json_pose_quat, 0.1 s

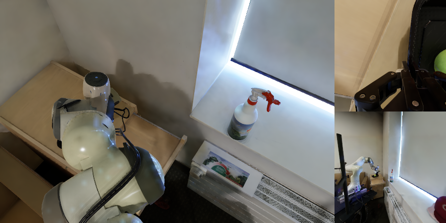R 701 218 58, 6 21 -98, 26 94 21, 12. Camera 150 6 1024, 51 -8 -85, -15 -99 0
{"arm": {"position": [0.701, 0.218, 0.058], "rotation": [0.017, 0.133, 0.985, 0.106], "gripper": 0.012}}

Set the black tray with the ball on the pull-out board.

{"arm": {"position": [0.702, 0.218, 0.058], "rotation": [0.017, 0.134, 0.985, 0.104], "gripper": 0.000}}
